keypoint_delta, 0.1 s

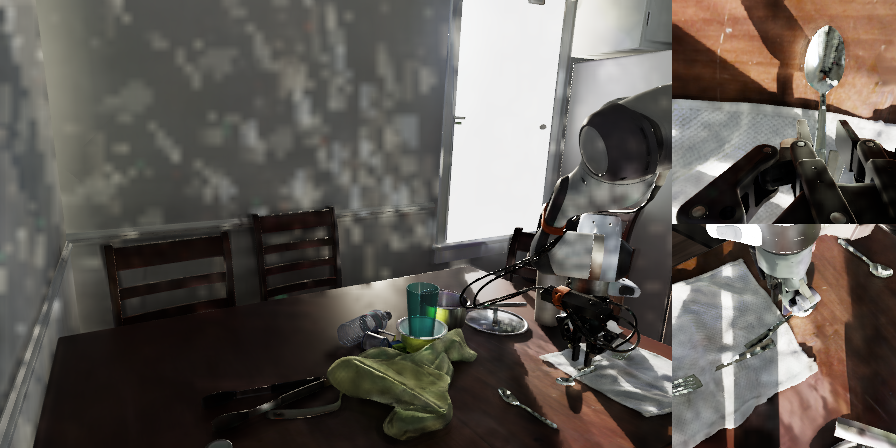R 585 527 939, 0 100 -2, -52 2 85, 26. Camera 586, 0 22 98, 100 -2 0

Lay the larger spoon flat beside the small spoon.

R501525505502501500497500508
